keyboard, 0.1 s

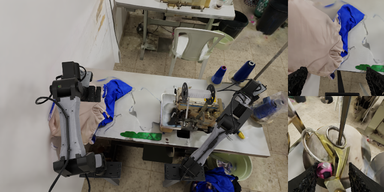R 712 914 579, 73 56 38, 46 1 -89, 48. L -236 679 415, 2 90 44, 100 -1 -2, 94. Camera 988, 2 85 52, 100 -3 0

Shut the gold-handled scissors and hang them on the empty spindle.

R> a2 f2 s2 i1 l2 x7
